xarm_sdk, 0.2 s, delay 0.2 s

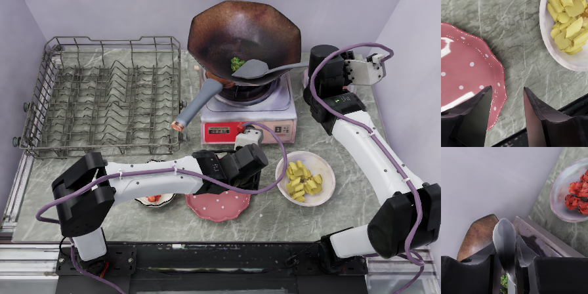R 436 -274 310, 83 -51 -24, -48 -42 -77, 13. L 188 -90 106, 49 -43 -76, -35 -89 28, 37. Camera -179 23 956, 48 -4 -87, -1 -100 4
right.set_servo_cartesian([436.0, -274.3, 310.1, -107.3, -36.3, -111.0])
right.set_gripper_position(120)
left.set_servo_cartesian([188.3, -89.6, 105.8, 159.6, -35.7, -9.0])
left.set_gripper_position(353)

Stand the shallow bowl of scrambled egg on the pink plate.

right.set_servo_cartesian([458.3, -262.1, 293.1, -98.5, -29.1, -111.1])
right.set_gripper_position(0)
left.set_servo_cartesian([212.5, -136.1, 93.4, 146.2, -31.5, 6.7])
left.set_gripper_position(358)
